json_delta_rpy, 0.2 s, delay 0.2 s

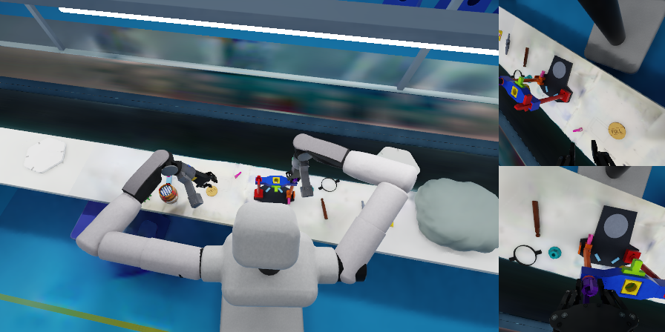R 400 -131 213, 0 0 -100, -15 99 0, 26. L 364 233 244, 12 -48 -87, -37 79 -49, 27. Camera -113 34 1297, 47 3 -88, 2 -100 -2

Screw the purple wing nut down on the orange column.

{"right": {"rotation": {"roll": 0.0, "pitch": -0.1, "yaw": -9.3}, "grip": 0.00}, "left": {"grip": 0.40}}
